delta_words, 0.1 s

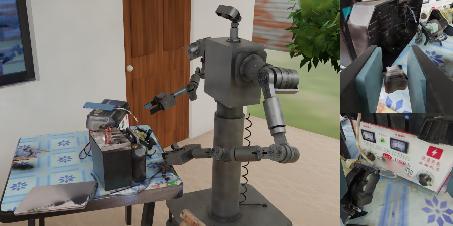R -121 761 2154, -85 38 -36, -39 0 92, 82. L -15 786 1591, -73 34 60, 64 0 77, 19. Camera 956, 0 34 94, 100 0 0

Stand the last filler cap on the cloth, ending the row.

R right 0 tipaway 0 open 1 L right 12 down 58 away 3 cw 2 tipright 1 close 12
